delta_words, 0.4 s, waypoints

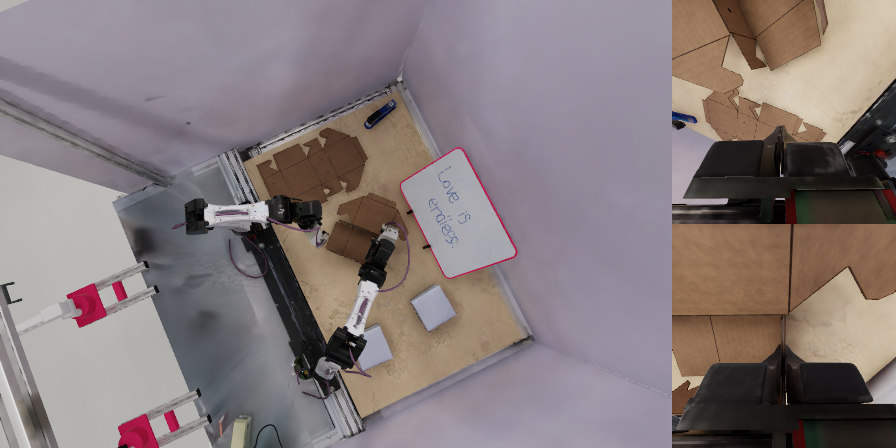R 162 1438 30, 22 85 47, 92 -3 -39, 3. L -88 1359 157, 41 91 -8, -70 26 -67, 0. Camera 1490, 0 100 9, 100 0 0

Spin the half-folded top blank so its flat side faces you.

R right 1 up 8 away 12 tipaway 3 ccw 1 close 3 L right 17 down 12 near 8 tipaway 3 cw 20 tipright 14
